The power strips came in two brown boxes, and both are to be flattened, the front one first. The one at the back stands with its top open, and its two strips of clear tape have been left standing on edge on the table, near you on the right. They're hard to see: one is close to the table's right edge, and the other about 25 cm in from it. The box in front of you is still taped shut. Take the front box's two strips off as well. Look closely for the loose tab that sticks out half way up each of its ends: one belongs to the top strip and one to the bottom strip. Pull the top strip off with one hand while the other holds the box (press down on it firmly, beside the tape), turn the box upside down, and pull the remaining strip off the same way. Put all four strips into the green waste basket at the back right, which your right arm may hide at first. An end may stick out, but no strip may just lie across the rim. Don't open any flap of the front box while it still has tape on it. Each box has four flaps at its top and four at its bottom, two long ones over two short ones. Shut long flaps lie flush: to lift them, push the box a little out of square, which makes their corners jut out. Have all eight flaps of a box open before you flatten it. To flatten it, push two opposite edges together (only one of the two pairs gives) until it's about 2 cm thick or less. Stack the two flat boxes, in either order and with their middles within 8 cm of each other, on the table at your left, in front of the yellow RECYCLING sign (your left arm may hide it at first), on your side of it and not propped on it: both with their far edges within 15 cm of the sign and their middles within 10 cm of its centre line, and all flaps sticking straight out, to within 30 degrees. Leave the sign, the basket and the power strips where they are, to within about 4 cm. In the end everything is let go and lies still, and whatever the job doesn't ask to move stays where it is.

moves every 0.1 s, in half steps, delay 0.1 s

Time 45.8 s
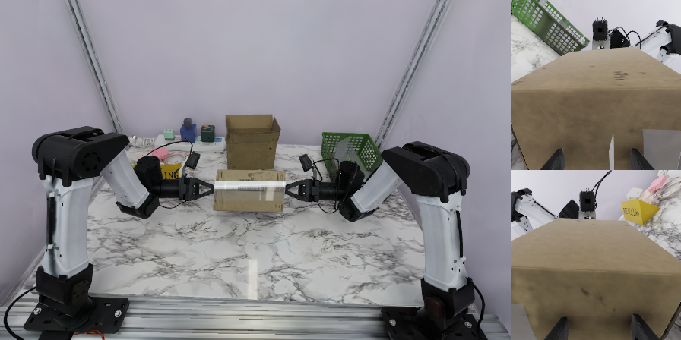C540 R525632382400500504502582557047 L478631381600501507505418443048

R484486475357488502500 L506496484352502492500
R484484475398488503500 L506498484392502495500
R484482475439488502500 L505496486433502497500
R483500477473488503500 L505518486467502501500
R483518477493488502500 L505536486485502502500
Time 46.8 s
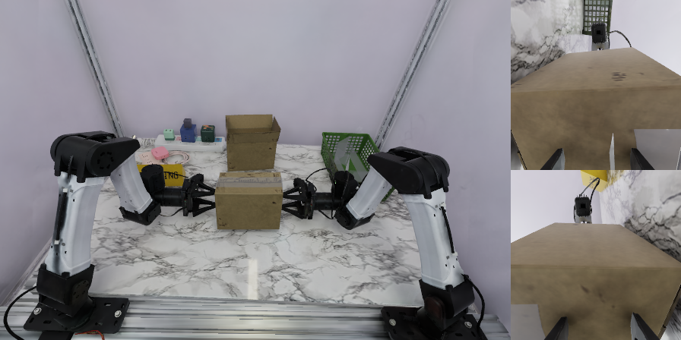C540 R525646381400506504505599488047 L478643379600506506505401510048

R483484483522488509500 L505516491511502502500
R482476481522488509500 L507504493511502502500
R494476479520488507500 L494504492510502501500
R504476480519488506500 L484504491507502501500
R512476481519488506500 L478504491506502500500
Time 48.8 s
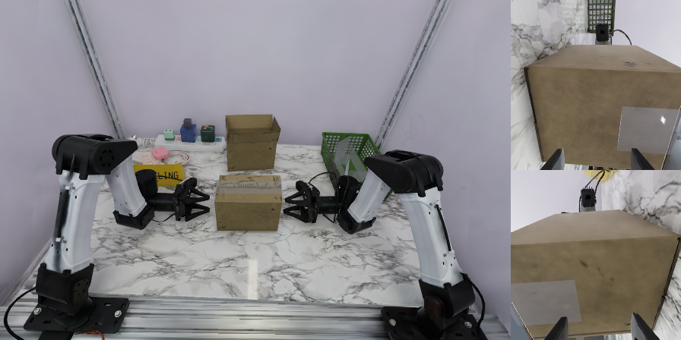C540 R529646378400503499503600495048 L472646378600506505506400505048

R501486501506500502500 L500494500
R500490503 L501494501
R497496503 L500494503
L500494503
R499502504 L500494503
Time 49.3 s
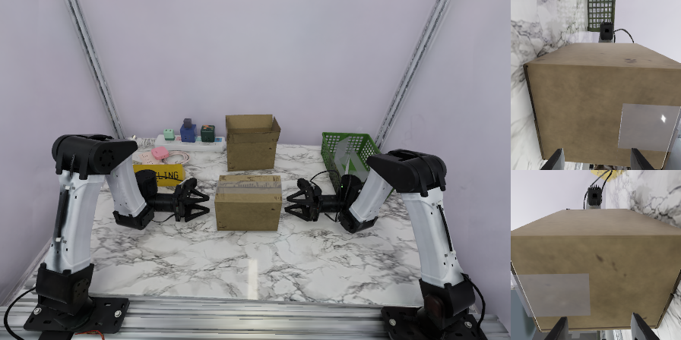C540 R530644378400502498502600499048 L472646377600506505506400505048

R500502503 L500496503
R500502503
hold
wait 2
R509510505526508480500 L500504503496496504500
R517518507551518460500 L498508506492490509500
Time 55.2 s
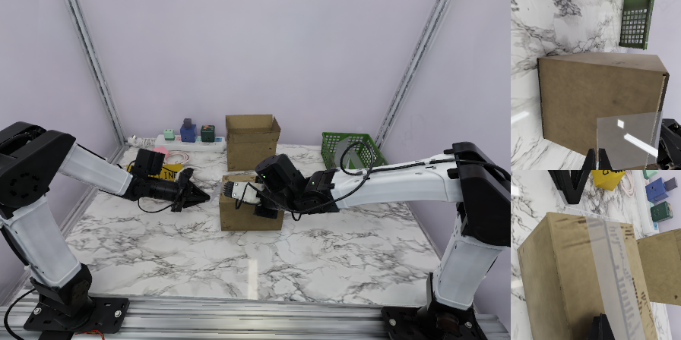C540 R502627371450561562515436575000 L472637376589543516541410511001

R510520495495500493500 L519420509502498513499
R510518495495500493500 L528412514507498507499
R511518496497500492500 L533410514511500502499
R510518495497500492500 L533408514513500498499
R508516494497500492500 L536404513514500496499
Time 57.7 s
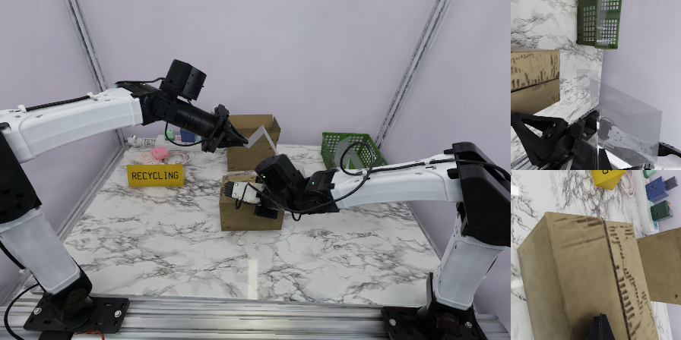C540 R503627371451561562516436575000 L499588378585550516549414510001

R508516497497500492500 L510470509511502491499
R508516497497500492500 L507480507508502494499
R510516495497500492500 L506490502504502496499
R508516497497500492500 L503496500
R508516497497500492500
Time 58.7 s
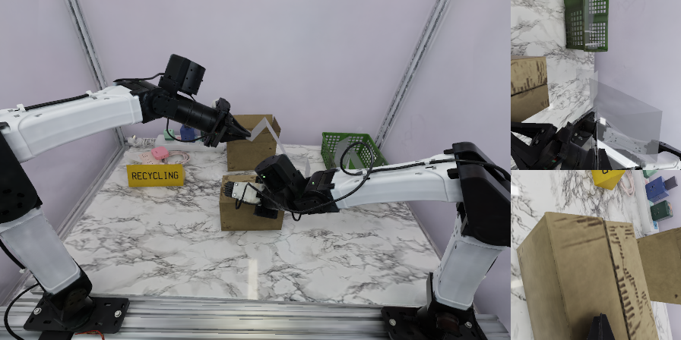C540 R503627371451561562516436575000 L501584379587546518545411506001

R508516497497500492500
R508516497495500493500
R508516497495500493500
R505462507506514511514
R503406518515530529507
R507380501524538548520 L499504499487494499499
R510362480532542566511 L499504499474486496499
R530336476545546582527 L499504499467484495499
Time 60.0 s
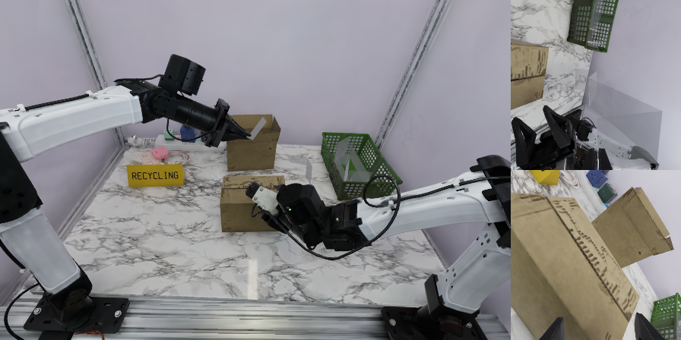C540 R518619366463531588558434548058 L501584379587546518540413530001

R537312506541532592513 L500504500483492498499
R530338502535526579505 L499504499489494498499
R518354500527518566500 L499502499493496499499
R510362498523512558500
R507372498520508553500
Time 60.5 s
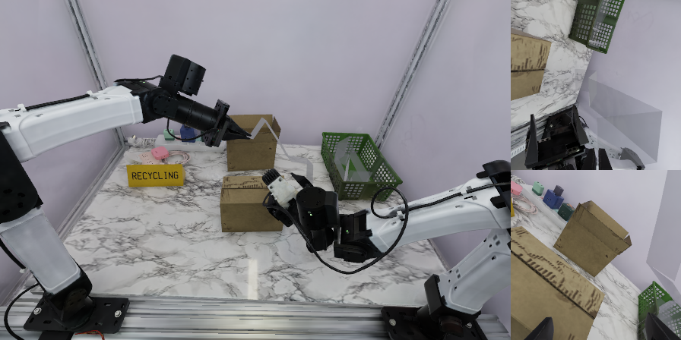C540 R522611367469514594574442533070 L501584379587546517538415537001

R505376497520508550500
R505380497519506548500
R505380497519506548500
R503388497517504544500
R500404500514504539500
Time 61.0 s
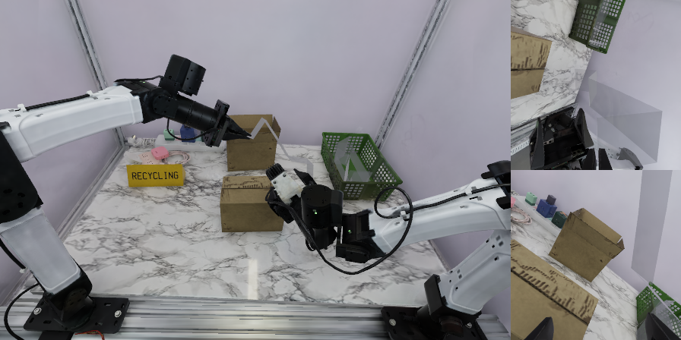C540 R524604367470508595580448529070 L501584379587546517537415538001

R496430502510502531500
R492454503507500522500
R492474501505498515500
R494486500503498508500
R494492500
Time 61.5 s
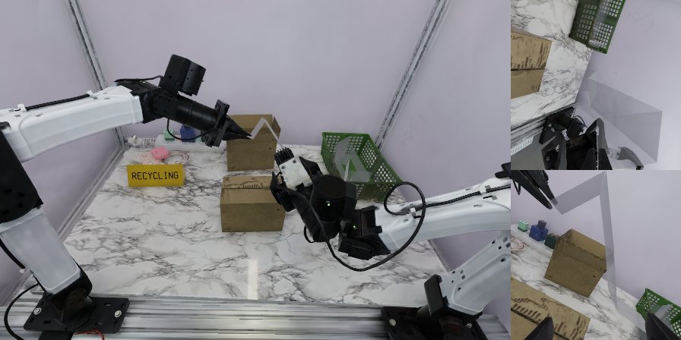C540 R523595367471499596587457526070 L501584379587546517537415538001

R496500499
R496504499
R496506499
R497508500
R497508500
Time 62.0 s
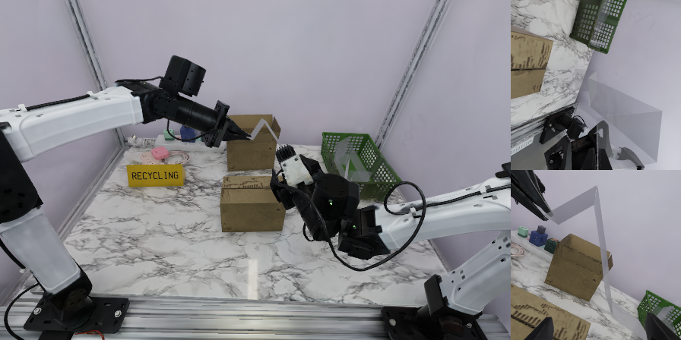C540 R523594367471498596587459526070 L501585379587547517538416538001

R497508500
R497508500
R497508500
R497508500
R507510517502500486500
R515510535505500473500
R513512554505500470492
R510512567505500473492
R496512571503498479483
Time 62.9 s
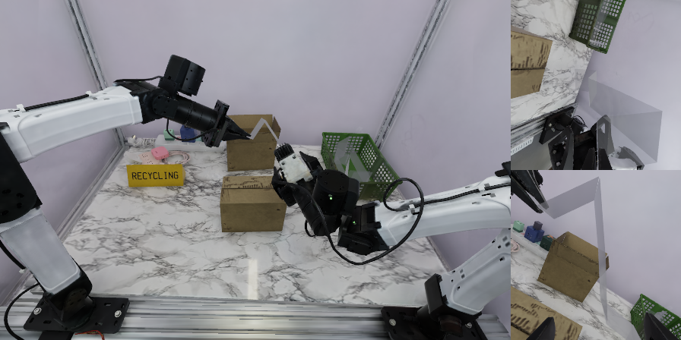C540 R525595373472499596583449523063 L501584379587546517537415538001

R480508571501494487488
R480500547501494493492
R486498525500494497500
R493500507501496499460
R496500502500496500460
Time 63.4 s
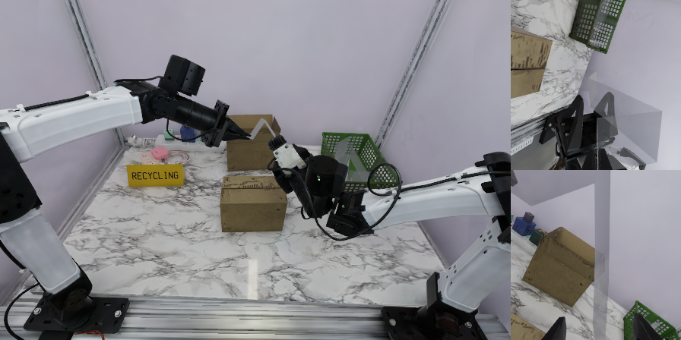C540 R524596382471500596580445524037 L501584379587546517537415538001

R497500503500498500464
R499498504500498500489
R502498504500500500495
R509498505 L497508500493498502499
R509500505 L497508500493498502499
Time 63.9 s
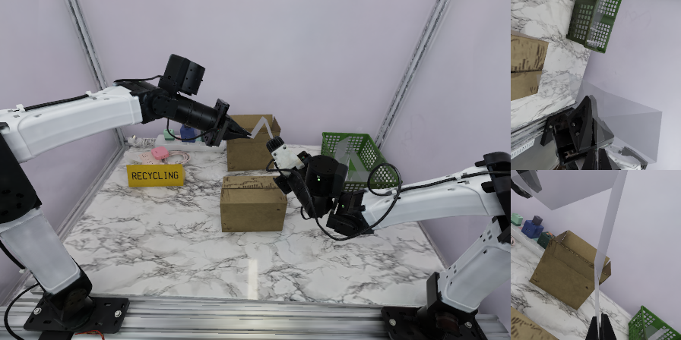C540 R522596381467500595579445527002 L501583379587545518537414535001

R507498504 L497506500493498502499
R507500504 L497506500493498502521
R506500502 L497506500493498502521
R506500502 L499506499496498502517
hold
L502498504506502500500
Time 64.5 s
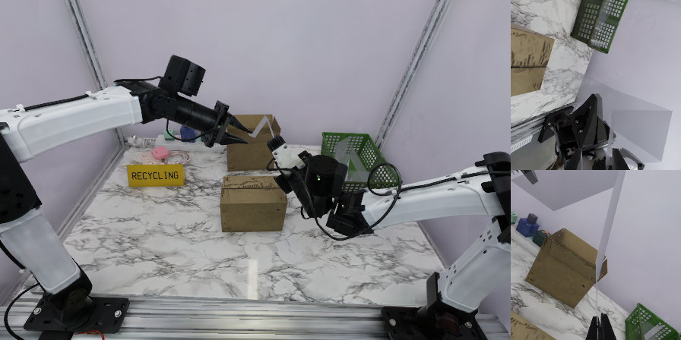C540 R523596382471500596579444525002 L500584379587547517537416540021

L502498504506502500500
R508490499 L484490500505502494519
R518482500 L470484498505502488519
R524476497 L461480495506502484512
R527468494 L465468491509504481500
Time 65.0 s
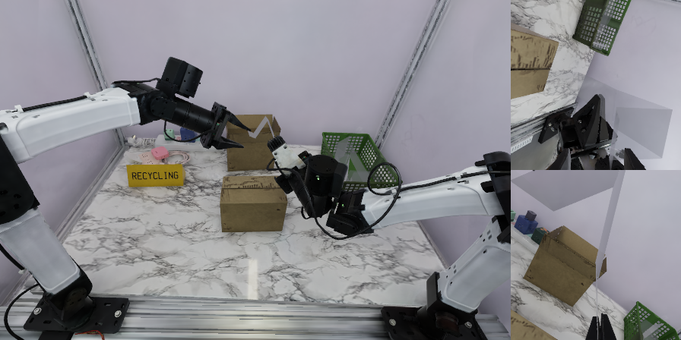C540 R525596383472502596579443524002 L496586380587547519536417542039

R524464491502494504499 L477460487510508480500
R521474492502494504499 L485464487507508483500
R516484490500494500499 L488472489505508483500
R514490491499494499499 L488478489502506486500
R514492491499492499499 L487478488502506486500
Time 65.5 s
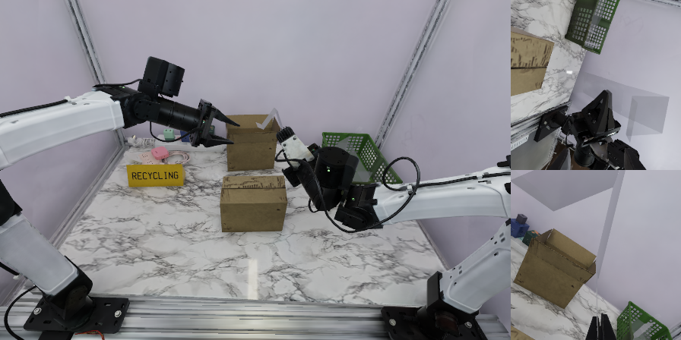C540 R528591383473500596580445522002 L492583379590540520530413540039

R515490489500492500499 L487474488503506487500
R512492489500492500499 L491476489505506488500
R508496488500492500499 L497478492504506490500
R504504490499492499499 L502486491504506493500
R502506489499492499499 L501488493502506494500
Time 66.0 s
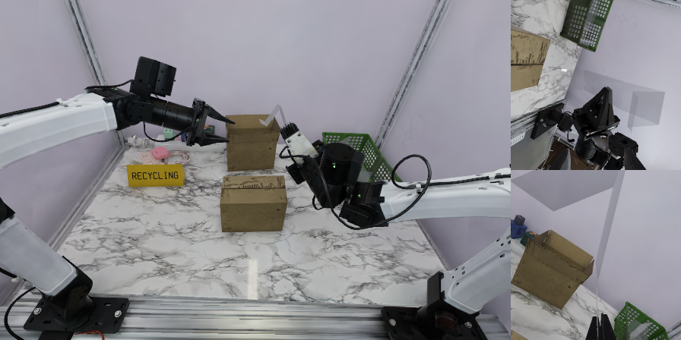C540 R530589383473500596580445522002 L490580379591536519527412539039

R504506490499494499499 L501490493502506494500
R504504490500494500499 L501490493502506494500
R502504491 L502492494502504494500
R501502493 L501492496
L500494497
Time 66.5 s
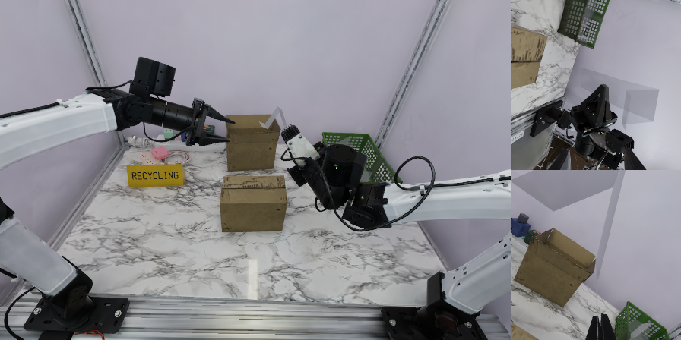C540 R530590382471500596579444525002 L490580378592534518526411538039

L500494500
hold
hold
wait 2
R501496501
hold
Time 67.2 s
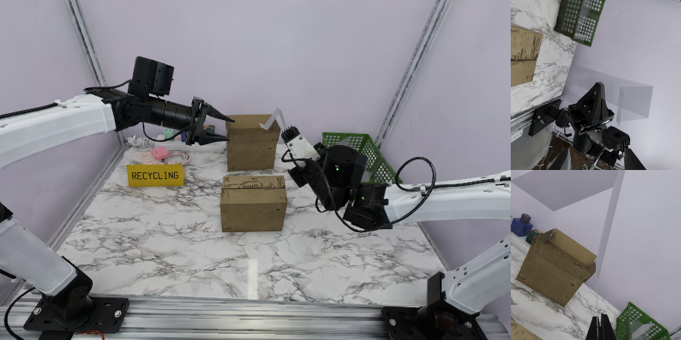C540 R530590382470500595579444525002 L490579378593533518525411537039

hold
hold
hold
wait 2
R542544510463516502499
R583588520428532506499
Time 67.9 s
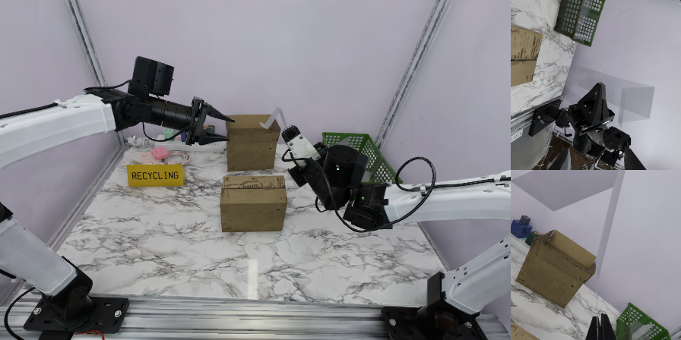C540 R531590382470501595580445526002 L490579378593533518525411537039

R611582529412544515499
R621558532411550522499
R616546525414550525499
R612546519412546524499
R608548520412544524499
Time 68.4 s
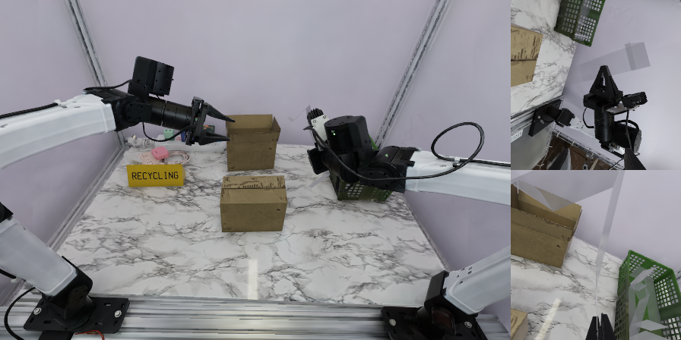C540 R552594391493540591593470521002 L490579378593533518525411537039

R601556525412542524499
R608566544418538521499
R615570557423536520499
R624580562430532518499
R627588559437528517499
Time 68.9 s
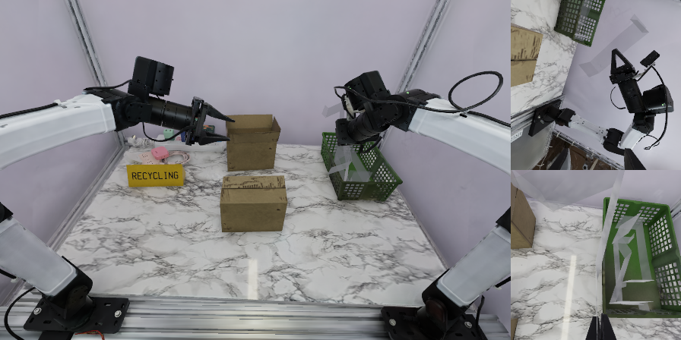C540 R576598406507572569600491500002 L490579378593533518525411537039

R621600548439522515499
R619602544440520514499
R616592559450520514499
R618582575458520514499
R592578584471514512499
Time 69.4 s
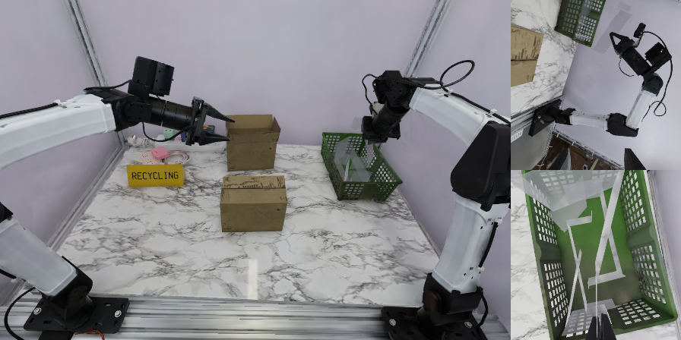C540 R604613422511589545598498480002 L490579378593533518525411538039

R568576587481510510499
R528596580488502505499
R499608582492496503499
R486616543487494502499
R487610515483494501499
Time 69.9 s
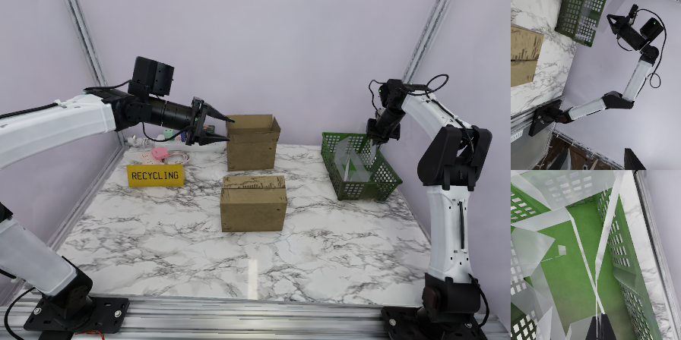C540 R614629440511591540596500473002 L490579378593533518525411538039

R487574494486496501521
R490540494492496501521
R489526498494496500518
R490522496494496500500
R490520494492496501500
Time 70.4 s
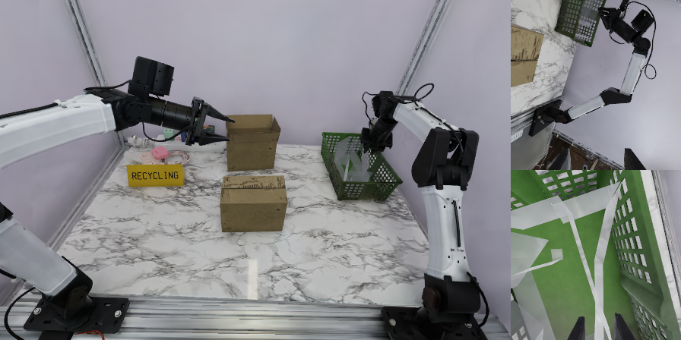C540 R614636440510592538597500474022 L490579378593533518525411538039

R490522491492496501500
R490522491492498501500
R492520491492498501500
R492518491492498501500
R497514492493500499500
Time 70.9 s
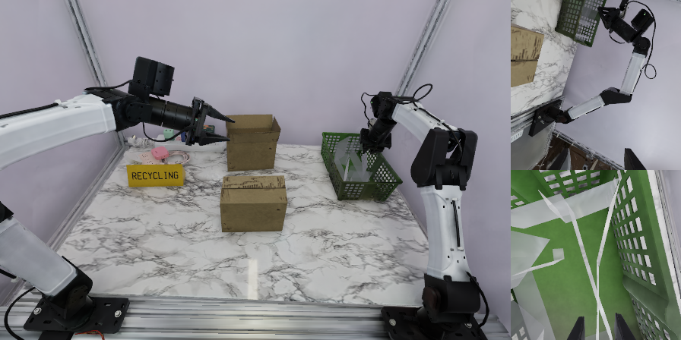C540 R613638440510593536597500475022 L490579378593533518525411538039

R500502494
R501490501
R502484504
R500486506
R502490504
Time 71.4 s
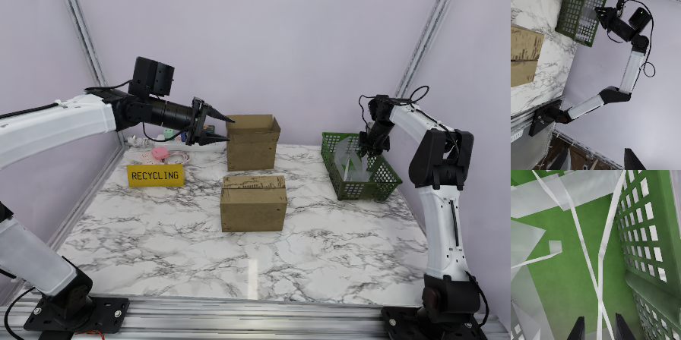C540 R612639439509594534597499475022 L490579378593533518525411538039

R500492503
R500494503
R501496501
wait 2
R500474479504498501500 L490508502514506496500
R500448457507494501500 L482518505527512494500
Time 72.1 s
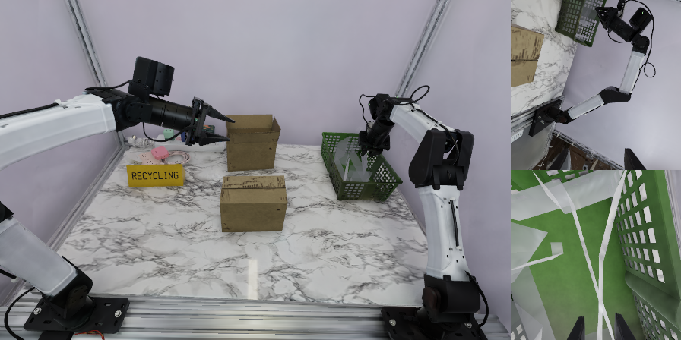C540 R612639439509594534597499475022 L490579378593533518525411538039

R489406437521480497500 L464548511531514492500
R479350439541468496500 L454576507531516495500
R440344441559440494500 L446584503532518494495
R403366444566420492500 L448576502537520495495
R370416439566400489500 L448572505541520493494
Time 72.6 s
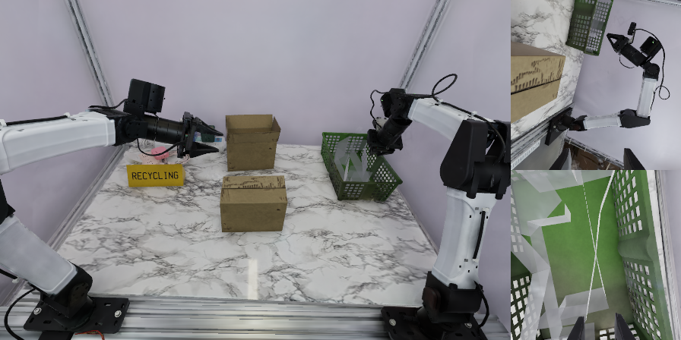C540 R608622421504588548600499495022 L479594383593532520525407528035

R352454441563392486500 L448578507541518493500
R354466448564388485506 L455590511537516495500
R357460451569390486506 L462598512534514495500
R357440456579388487505 L478602507528514495500
R354426457587386489500 L489608498525514496500
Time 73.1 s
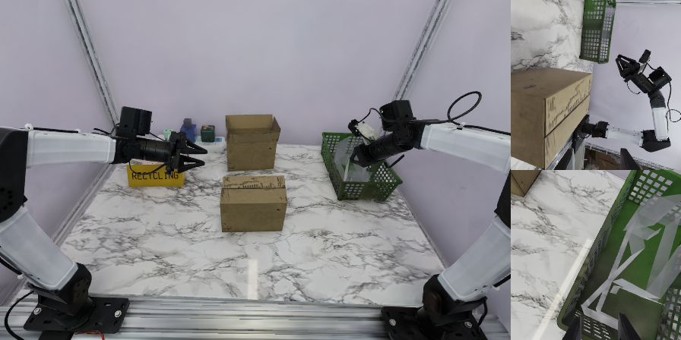C540 R582619406471572563583485554028 L469612389593528522526404514033

R358426449597384490500 L499606489520514496500
R362430439606382489500 L507598483517512496500
R379458417611382489500 L509580481512512495500
R391474403614384489500 L510568480510512495500
R404484394620386491500 L510548477510512495500
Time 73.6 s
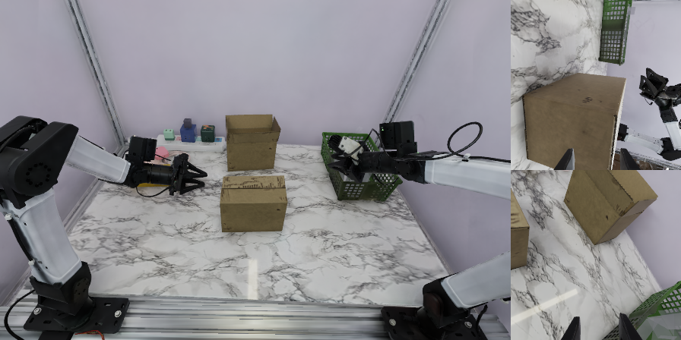C540 R559615393431544558532447578029 L469633389594528520526404511033

R410484391626386494500 L510536474507510495500
R413476396635390502500 L510518471505510497500
R418480403638394507500 L510508474505510497500
R433526419618408514500 L507504474503510497500
R448562432600420517500 L507504474503510497500
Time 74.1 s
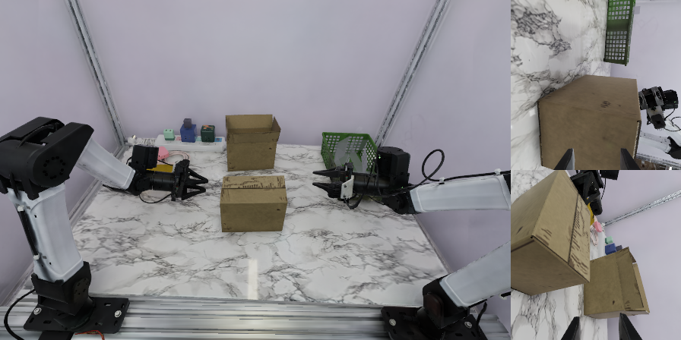C540 R543618378405516525493407536029 L469637389594528521526404510033

R466584451575438518500 L507506474503510497500
R478588462556450518500 L507506474503510497500
R485554471543464514500 L506506476500508497500
R489528482536472513500 L506504481500506497500
R492496488530482511500 L505502488
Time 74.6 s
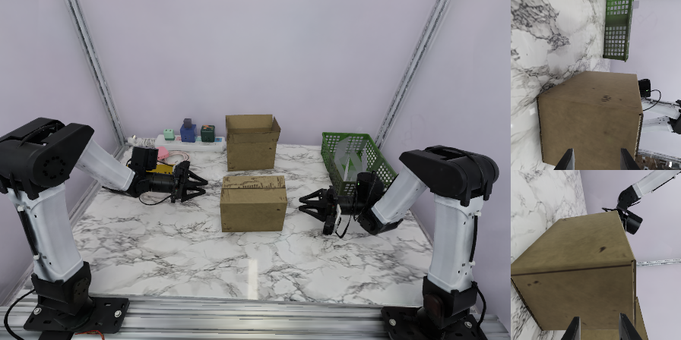C540 R538637374400507501493401511029 L469637386595526518525404508033

R496490489522488509500 L504500496
R499496486510492504500
R501500487506494502500
R501504487
R501504490
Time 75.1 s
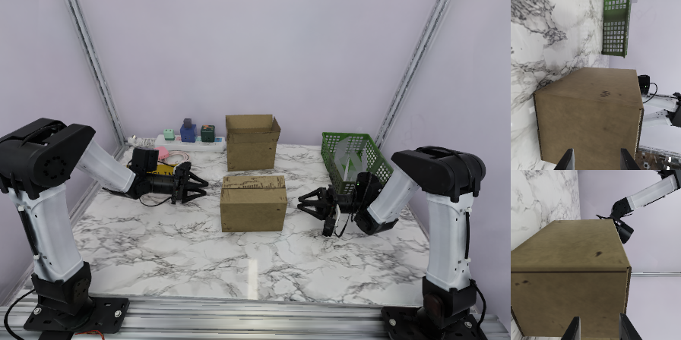C540 R537635374400503498497400501029 L470637386595525517525403507033

R501506490
R501508493
R501506496
R501504496
R503504497
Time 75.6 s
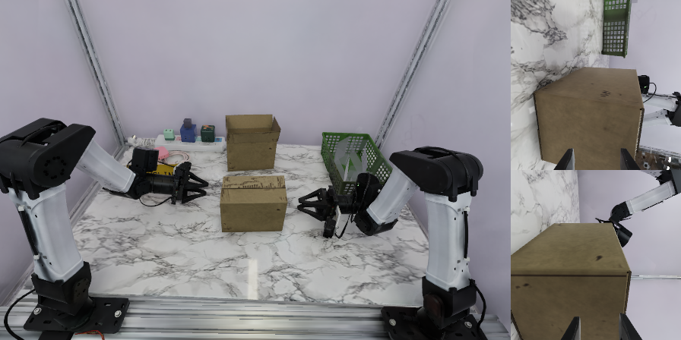C540 R537635373400503496497400500029 L470637386595525517525403507033

R501502499
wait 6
R483502498 L519502503
R467504498 L539502508
R453504496497500500500 L555502511
R445506502 L561496519501498501500
R450502514499508501500 L544486528506494500500
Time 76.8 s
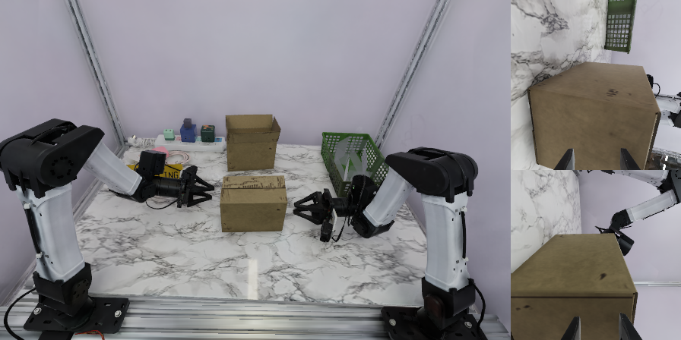C540 R533637369400504492496400502029 L475640383595527514526404511033

R455494524500512503500 L529476534508492499500
R458492527502512504500 L519470536513492498500
R459490528502512504500 L516472533513494498500
R455490527502512504500 L521470527513496498500
R452488527502512504500 L525472523511498496500
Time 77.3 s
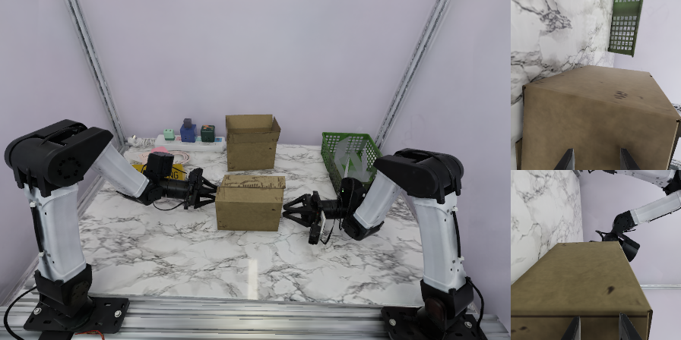C540 R524638368400504492496400503029 L479641385594529516527405513033

R463488526502512504500 L524472518511500496500
R476490527502512504500 L521472519511502496500
R488490529500512503500 L517472517511502496500
R490490529500512503500 L515472519511502496500
R522490530500510503500 L488472516511502496500
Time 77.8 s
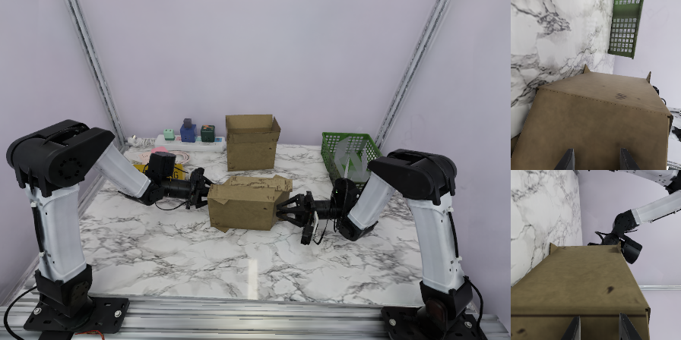C540 R521638368400504493496400502029 L480641385594529517527405513033

R551488529501510501500 L460470515511502496500
R574488528500508500500 L437474511511502496500
R575482527 L434470503510502495500
R559468518 L442464494509504492500
R541444523509494502500 L463460475509510487500
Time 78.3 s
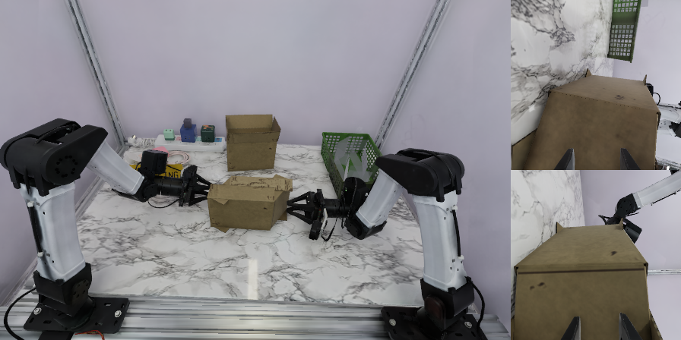C540 R531639375400505501496400506029 L473640387594528519526404511033

R530436526507492501500 L474462466508512485500
R528434535507492501500 L478464467506512484500
R524440537507494501500 L481460476508510485500
R517460523503494500500 L485460484509506487500
R510476506500494500500 L485456481509506487500
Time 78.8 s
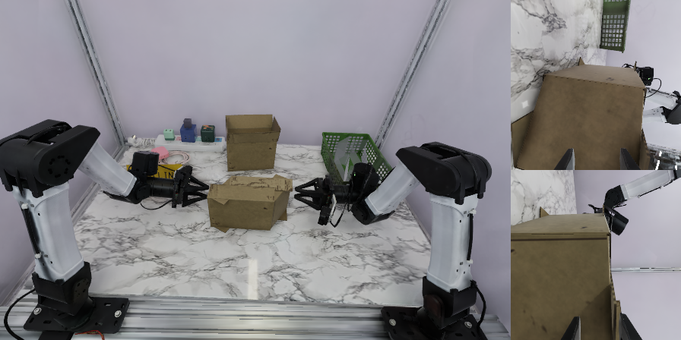C540 R536630382400504500496400503029 L470637383597521513520403510033

R507482498501494501500 L484456478509506484500
R504480498504494501500 L483454477509506484500
R504478498506494502500 L482454481509506484500
R503478500504496501500 L483456483508506485500
R504478501506496502500 L483458483509506487500
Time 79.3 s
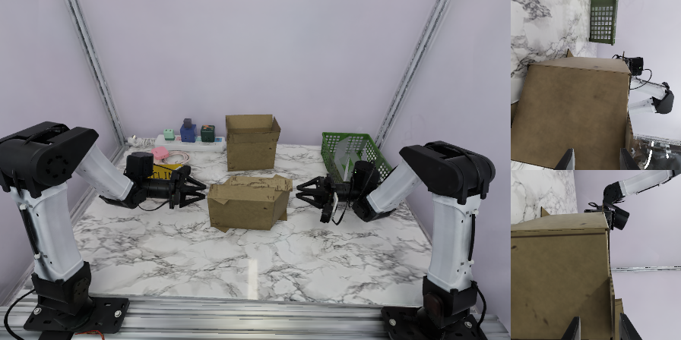C540 R536630381400504498496400505029 L469634380598514511514401508033

R503480503506498502500 L483460483509504487500
R501488501 L483464483508504488500
L487468488506502490500
L487474494505502494500
L488482495504500496500
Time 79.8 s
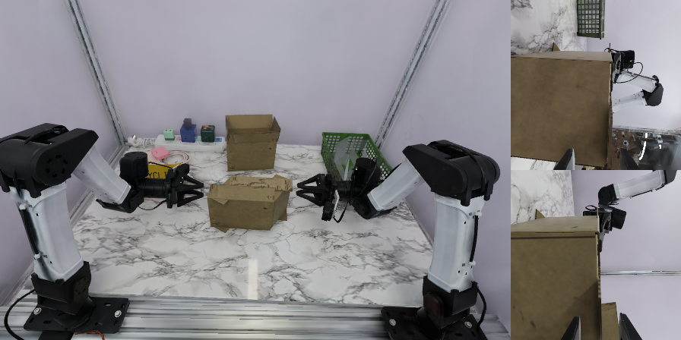C540 R536628381400503496497400503029 L469630378599508509508400506033

L487488497
L489488498
L487492497
L489492498
L494492498
